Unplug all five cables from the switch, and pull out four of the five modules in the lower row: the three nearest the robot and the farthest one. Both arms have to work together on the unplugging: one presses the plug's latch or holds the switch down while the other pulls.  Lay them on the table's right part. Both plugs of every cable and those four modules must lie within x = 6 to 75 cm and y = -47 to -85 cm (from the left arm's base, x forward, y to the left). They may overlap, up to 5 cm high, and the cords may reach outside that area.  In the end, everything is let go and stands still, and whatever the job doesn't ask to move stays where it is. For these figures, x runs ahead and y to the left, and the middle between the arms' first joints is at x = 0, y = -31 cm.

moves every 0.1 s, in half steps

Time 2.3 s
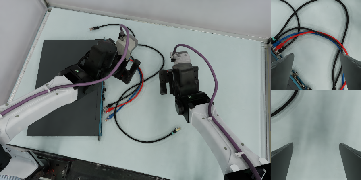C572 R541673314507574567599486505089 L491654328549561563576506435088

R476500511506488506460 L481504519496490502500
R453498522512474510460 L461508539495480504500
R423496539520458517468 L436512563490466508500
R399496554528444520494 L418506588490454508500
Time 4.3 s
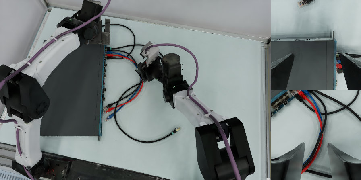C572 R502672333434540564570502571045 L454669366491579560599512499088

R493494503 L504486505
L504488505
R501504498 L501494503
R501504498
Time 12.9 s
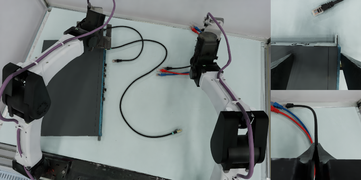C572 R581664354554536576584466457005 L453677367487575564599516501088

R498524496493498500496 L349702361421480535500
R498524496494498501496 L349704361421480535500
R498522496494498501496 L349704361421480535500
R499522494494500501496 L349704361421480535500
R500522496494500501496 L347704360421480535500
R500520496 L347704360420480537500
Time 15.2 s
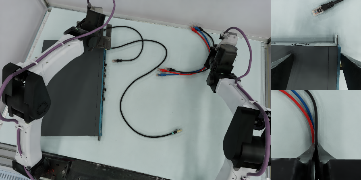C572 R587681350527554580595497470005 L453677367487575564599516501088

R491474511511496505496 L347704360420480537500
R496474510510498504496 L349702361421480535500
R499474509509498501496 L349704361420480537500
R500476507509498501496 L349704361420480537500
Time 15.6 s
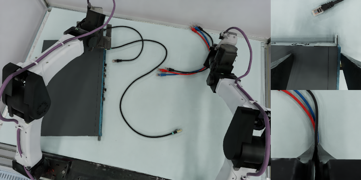C572 R586681351525553581596499471005 L453677367487575564599516501088

R501476506507500500496 L347704360420480537500
R502480504 L349702361421480535500
R503478502 L349700361421480535500
R505480503 L349704361420480537500
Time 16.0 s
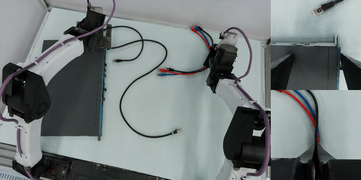C572 R585681351524552582596500472005 L453677367487575564599516501088

R503482502 L349704361420480537500
R502488501 L349704361420480537500
R502496501 L349702361421480535500
L349700361421480535500
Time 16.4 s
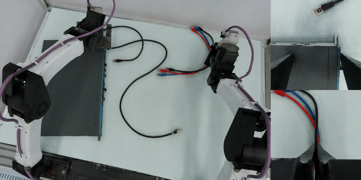C572 R585678351524550583596500472005 L453677367487575564599516501088

L349702361421480535500
L349704361420480537500
R500508500500500500538 L349704361420480537500
R500516500500500500538 L349704361420480537500
R500522500500500500531 L349702361421480535500
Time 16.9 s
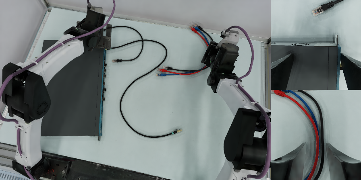C572 R585678352525550583596500472041 L453677367487575564599516501088

R501532498 L349700361421480535500
R499542497 L349702361421480535500
R499552497 L349704361421480535500
R499560497 L349704361420480537500
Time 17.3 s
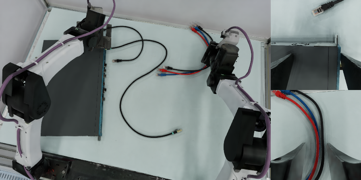C572 R585677352525548584596500472042 L453677367487575564599516501088

R500568496494500501500 L347704360420480537500
R500572493492500502500 L349704361420480537500
R499570490490500501500 L349702361421480535500
R498562492490500501500 L349704361421480535500
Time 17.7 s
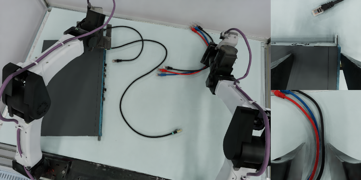C572 R586679352525547585596500472042 L453677367487575564599516501088

R498556492490500501500 L349702361421480535500
R500556493490500501500 L347704360420480537500
R501556491490500501500 L349704361420480537500
R500550493492500502500 L349704361420480537500
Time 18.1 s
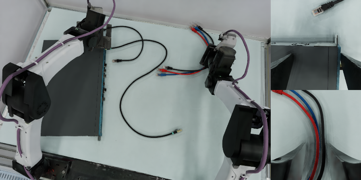C572 R585682352525548584596500472042 L453677367487575564599516501088

R499532494494500501500 L349704361421480535500
R499510497 L349702361421480535500
R499506497 L349702361421480535500
R499506497 L349704361420480537500
R499506497 L349704361420480537500
R499506497 L349704361420480537500
R499506497 L349702361421480535500
R499506497 L349700361421480535500
R499506497 L349702361421480535500
R499506497 L349704361420480537500
R499506497 L347704360420480537500
R499506497 L349704361420480537500
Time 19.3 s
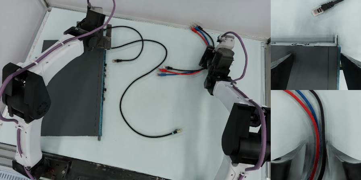C572 R585685352525549583596500472042 L453677367487575564599516501088

R499504497 L349702361421480535500
R499506497 L349704361421480535500
R499506497 L349702361421480535500
R499506497 L349704361420480537500
R499504497 L349704361421480535500
R499504497 L349704361420480537500
R499504497497500501460 L349702361421480535500
R499502497497500501460 L349704361420480537500
R499502497497500501474 L349702361421480535500
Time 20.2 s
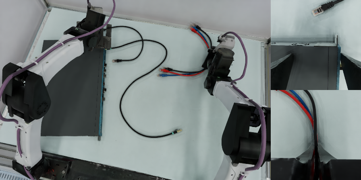C572 R586685352525549583596500471006 L453677367487575564599516501088

R499502497497500501495 L349704361420480537500
R505480489497498501495 L349702361421480535500
R512460481497500501495 L349704361421480535500
R535448453497494501495 L349702361421480535500
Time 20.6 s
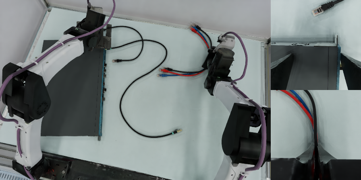C572 R586685351524550583596500472006 L453677367487575564599516501088

R555436426496488500495 L349704361420480537500
R582436401498482499495 L349704361420480537500
R604436393500476496495 L349704361421480535500
R606438394504470493495 L349702361421480535500
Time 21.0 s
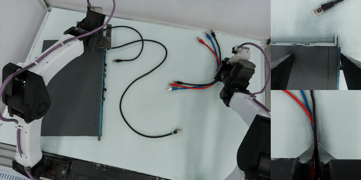C572 R598685334518556581597504476006 L453677367487575564599516501088

R599436397508464491496 L349702361421480535500
R585436407511460490495 L349704361420480537500
R575438415512458489496 L347704360420480537500
R555452440514464490496 L349704361420480537500
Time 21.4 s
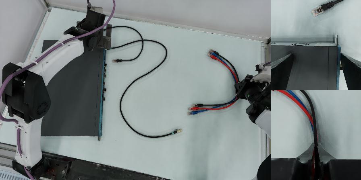C572 R614685316508559581599506486006 L453677367487575564599516501088

R536464459515472488496 L349702361421480535500
R517474480515478488496 L349704361421480535500
R512480489513482487496 L349702361421480535500
R509478496510488488496 L349704361420480537500
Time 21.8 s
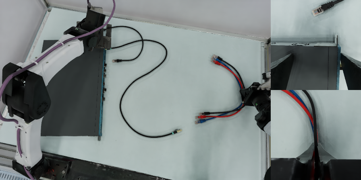C572 R617685311502556583600506494006 L453677367487575564599516501088

R507478500509490489496 L349704361420480537500
R508478503508492488496 L349704361420480537500
R507476504506494490496 L349702361421480535500
R507476504506494490496 L349700361421480535500
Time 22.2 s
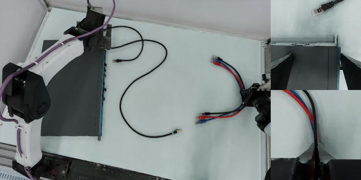C572 R617685310501555583600505495006 L453677367487575564599516501088

R507476504508494491496 L349702361421480535500
R507478504507496493496 L349704361420480537500
R507478504506498494496 L349704361420480537500
R506478506506498494496 L349704361421480535500
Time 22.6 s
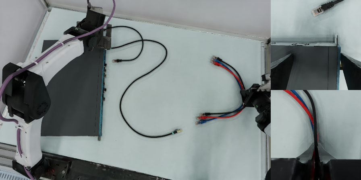C572 R617685310500555584600504497006 L453677367487575564599516501088

R506478506505500496496 L349702361421480535500
R506478506505500496496 L349702361421480535500
R506480506 L349704361420480537500
R504482505 L349704361420480537500
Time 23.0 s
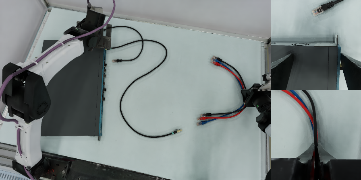C572 R618684310501554584600502497006 L453677367487575564599516501088

R504488505 L347704360420480537500
R502492504 L349702361421480535500
R502496504 L349700361421480535500
R502498504 L349704361420480537500
R502498504 L349704361420480537500
R502496504 L349704361420480537500
R502496504 L349702361421480535500
R502498504 L349700361421480535500
R502498504 L349702361421480535500
R501498503 L349704361420480537500
R502496504 L349704361420480537500
R502498504 L349704361420480537500
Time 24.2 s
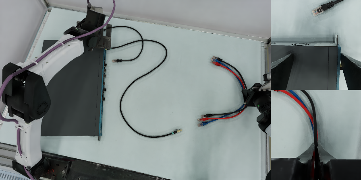C572 R618683310501553585600502497006 L453677367487575564599516501088

R502470501501500498540 L379664385432484528500
R501444498501500498540 L407626407447488520500
R476414501502494501534 L435594430458494514500
R450398504502490504500 L462564452470498507500
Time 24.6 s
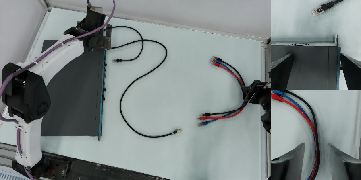C572 R619673312502550587600499498045 L453677367487575564599516501088

R392434521502476508500 L489528476482502498500
R344480536500466512500 L517492499494506491500
R304520550496456517500 L514484497493506493500
R295540549495454518500 L514472497494504494500
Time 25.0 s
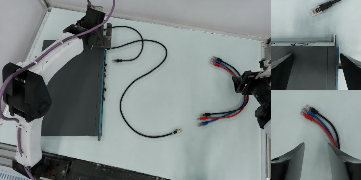C572 R598663319487544589599499515046 L454675367489577563599515500088

R306536547499458516500 L505466496496502495500
R317532549501460513500 L502464494
R317538549501460513500 L501478487496502500500
R316546551499460513500 L500486478
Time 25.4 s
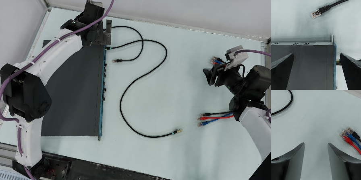C572 R570662328464539585593502538046 L454671368489577562599514499088

R320540556501460513500 L501492472498500503500
R323526562505460510500 L503490469
R323520562505460510500 L504488464498500506500
R322522559505460510500 L503474469503500507500
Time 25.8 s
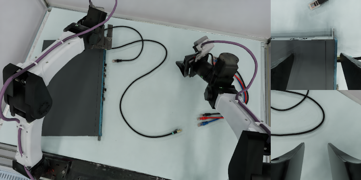C572 R542662338445533577582502558046 L455675364487579560599517499088

R321528557504460509500 L500462478507500504500
R322534552502460508500 L500466478
R323538551502458508500 L499470483
R321538550500456507500 L498470489
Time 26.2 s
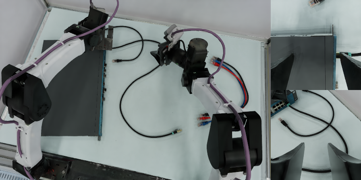C572 R515660349428523565567499574046 L455674363486579560598518498088

R339550544497466505500 L496470491
R357566539489476502500 L496470491
R386584529481488500500 L497470493
R409594527478496498500 L500472500
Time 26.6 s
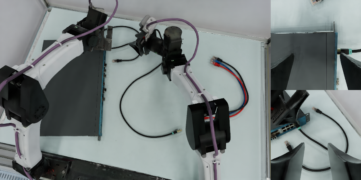C572 R495659358419517556556494583046 L455672361486578560598518498088

R433598523476500497500 L501484503
R447596520476504497500
R466586512477506495500 L500508500
R481580500477508495500 L500508500
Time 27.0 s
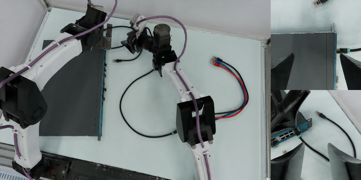C572 R485664362417517553553496585046 L455669362486577562598518499088

R490572494478508493500 L502508501
R492564495480506494500 L501504503
R492564495482506495500 L501504503
R492562495483506494500 L502504501
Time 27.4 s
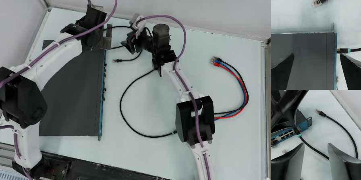C572 R485665363418519554554498584046 L455670362486577562598518499088

R493560493484506495500 L502504501
R493550493486504496500 L502504501
R498526496494502498500 L502504501
R503508499 L502504501
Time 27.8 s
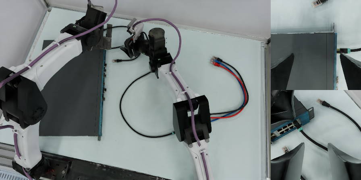C572 R484673361419524554556503583046 L455670362486577562598518499088

R504496500 L502504501
R504494500 L502504501
R504494500 L502504501
R503492502 L502504501
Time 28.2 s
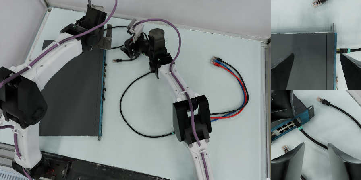C572 R484674361419525554556503583046 L455670362486577562598518499088

R503490502 L499504502
R502488504 L499504502
R502488504
R501488503
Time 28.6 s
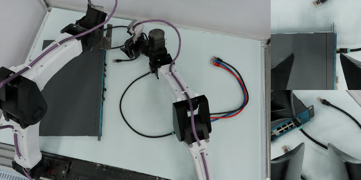C572 R484674361419524554556503583046 L455670362486577562598518499088

R499488502
R499490502
R500490500
R500490500
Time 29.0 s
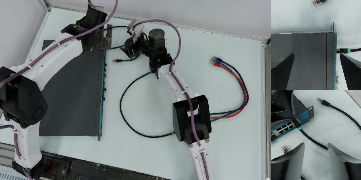C572 R484674361419524554556503583046 L455670361486577562598518499088

R500490500
R500492500
R500492500
R500492500
R496504510 L501506503
R493514519 L501514503
R492524523 L501524503
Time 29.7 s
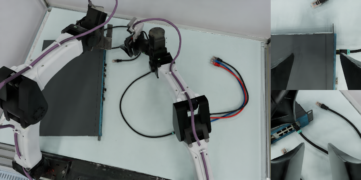C572 R483670363419521555556500583046 L455670362487577563598518499088

R493552522 L498534499
R500590507486500496500 L496540495
R501606498483500494500 L492546490
R502600494484500495500 L477550483491498506500
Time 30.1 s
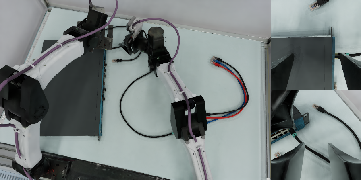C572 R483672366419520555556499583046 L456672363487576564599517499088

R500580496488500497500 L462552478486496510500
R502562497492500497500 L447550476485496516500
R503554499492500497500 L438550470483496520500
R501548498494500498500 L441550470483496520500
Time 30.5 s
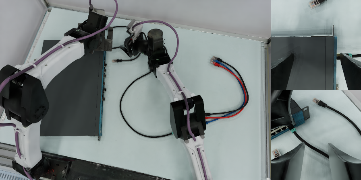C572 R483677365419522554556501583046 L455675363487576563598518499088

R501546498494500498500 L446546470481496519500
R501546498494500498500 L447544468481496519500
R501546498494500498500 L447546468481496519500
R501542498 L447544468481496519500
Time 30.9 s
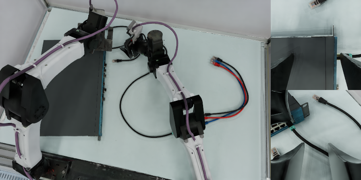C572 R483680365419523554556502583046 L455675363487576564598518499088

R501526498 L447546468481496519500
R500506500 L448544469482496517500
L449544468482496517500
L449544468482496517500
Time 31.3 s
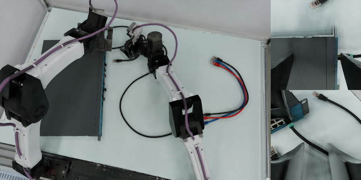C572 R483682365419523554556502583046 L454675363487576564598518499088

R499506497 L449544468482496517500
R499506497 L449544468482496517500
R499506497 L449544468482496517500
R497506493498500499460 L449544468482496517500
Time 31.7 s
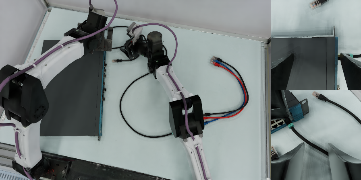C572 R483682365419523554556502583039 L454675363487576564598518499088

R496506488498500499460 L449544468482496517500
R492506483498500499468 L449544468482496517500
R492510479494500498495 L451544466482494517500
R492508479492500497500 L451544466482494517500
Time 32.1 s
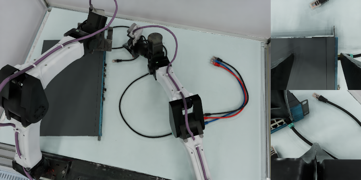C572 R483682365419521555556500583000 L454675363487576564598518498088

R491508480492500497500 L451544466482494517500
R519500496493506496500 L449544468482494517500
R547490511493512496500 L449544468482494517500
R583484529494520494500 L451544466482494517500
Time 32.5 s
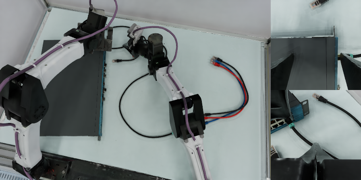C572 R483681365419520555556499583000 L454675363487576564598518498088

R611480542495528492500 L449544468482494517500
R636484554496536491500 L449544468482494517500
R644482561500540488500 L449544468482494517500
R617468551506536490500 L449544468482494517500
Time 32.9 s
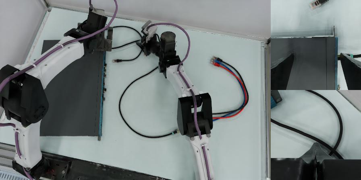C572 R501685371428525565567501574000 L454675363487576564598518499088

R587458542510530488500 L451544466482494517500
R557460529509522489500 L449544468482494517500
R549460524508518491500 L451544466482494517500
R545460522508516491500 L451544466482494517500
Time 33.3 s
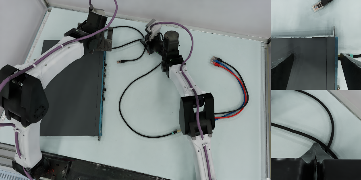C572 R504684373432525568571500571000 L454675363487576564598518499088

R544460521508514491500 L449544468482494517500
R542460520508514491500 L451544466482494517500
R542460520507514493500 L451544466482494517500
R539462518506512494500 L449544468482494517500
